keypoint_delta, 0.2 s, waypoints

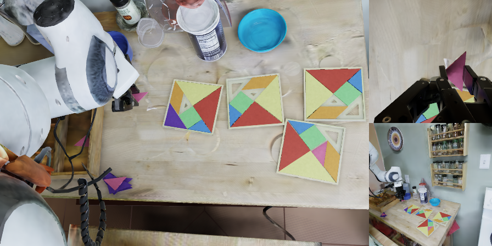R -304 774 322, 1 100 -3, 1 3 100, 28. Camera 856, -22 93 30, 97 23 0

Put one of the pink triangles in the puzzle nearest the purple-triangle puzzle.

R549504498501502516498499496
